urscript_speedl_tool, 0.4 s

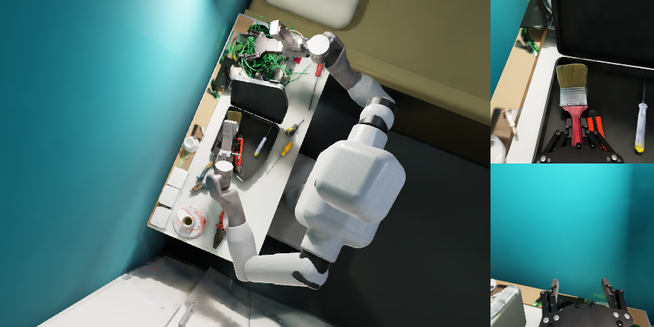R -3 1145 548, -95 28 17, 17 -3 98, 70. L -55 1351 263, 12 77 63, 98 1 -19, 14. Camera 1397, 0 99 12, 100 0 0

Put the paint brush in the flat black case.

speedl(in_tool([0.000, 0.000, 0.000, 0.00, 0.00, 0.00]), a=5) # right
rq_move(2) # right
speedl(in_tool([-0.024, 0.001, 0.028, 0.00, 0.00, 0.00]), a=5) # left
rq_move(255) # left
